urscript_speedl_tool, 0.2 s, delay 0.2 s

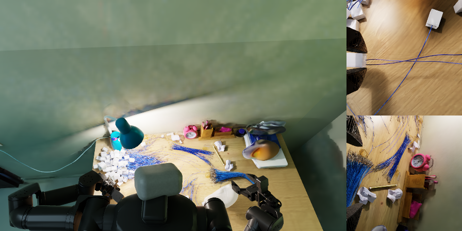R 401 1167 371, -33 58 74, 92 2 39, 92. L -317 1337 308, 9 100 -4, -62 2 -78, 24. Camera 1388, 2 83 56, 100 -3 0

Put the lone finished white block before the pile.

speedl(in_tool([0.000, 0.000, 0.000, 0.00, 0.00, 0.00]), a=5) # right
rq_move(0) # right
speedl(in_tool([-0.004, 0.043, 0.002, -0.05, -0.01, 0.43]), a=5) # left
rq_move(255) # left
